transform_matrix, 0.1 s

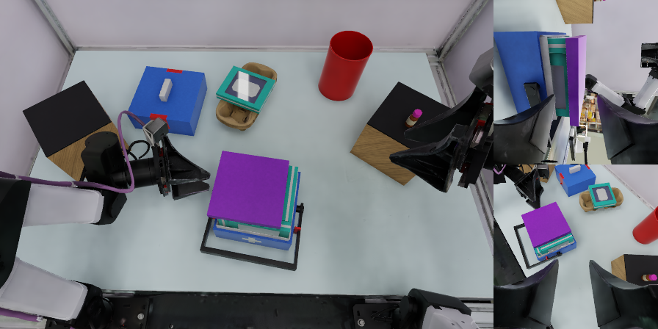R 223 -216 335, 53 76 -38, 82 -57 0, 45. L 258 103 126, 27 -95 -14, -2 -15 99, 60. Camera 0 -2 707, 45 2 -89, 2 -100 -1
right matrix: 0.213 0.820 0.531 0.223 0.309 -0.573 0.759 -0.216 0.927 0.002 -0.375 0.335; gripper: 0.045
left matrix: 0.963 -0.023 0.267 0.258 0.260 -0.152 -0.953 0.103 0.063 0.988 -0.141 0.126; gripper: 0.060

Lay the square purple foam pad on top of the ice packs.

right matrix: 0.212 0.820 0.531 0.223 0.308 -0.572 0.760 -0.216 0.927 0.002 -0.374 0.335
left matrix: 0.949 -0.299 0.103 0.245 0.032 -0.233 -0.972 0.112 0.314 0.925 -0.211 0.139
